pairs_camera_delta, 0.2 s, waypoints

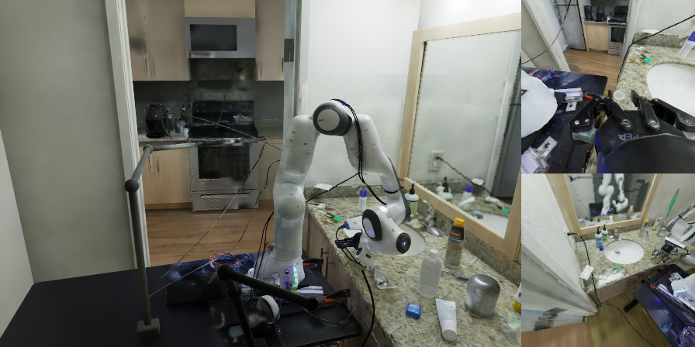R 342 285 1447, -38 16 91, 91 -13 40, 47. Camera 744, 0 -95 -30

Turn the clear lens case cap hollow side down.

position x=-5 y=+7 z=+13 rotation rx=+0.0 ry=-0.1 rz=+0.2
